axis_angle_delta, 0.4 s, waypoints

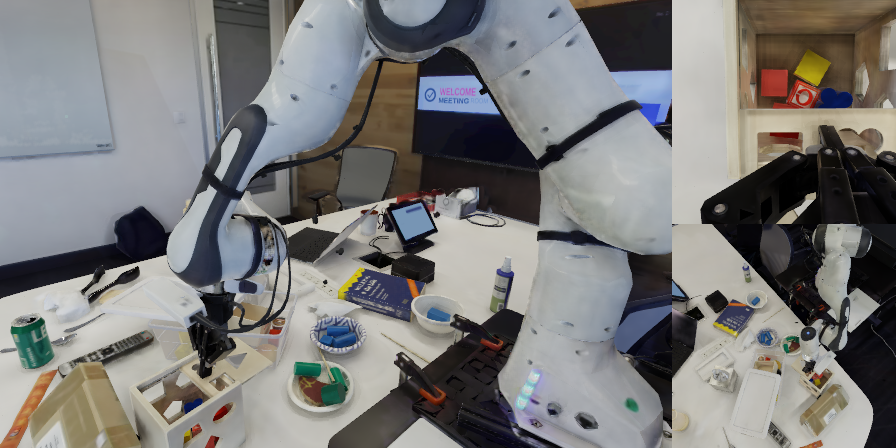R 465 354 145, -2 22 -98, 99 13 1, 0. Camera -97 557 635, 69 -65 -33, -68 -74 3

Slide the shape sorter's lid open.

position: -0.6 -2.4 -0.7; rotation: -0.98 0.18 0.11 1.2; gripper: 0.0
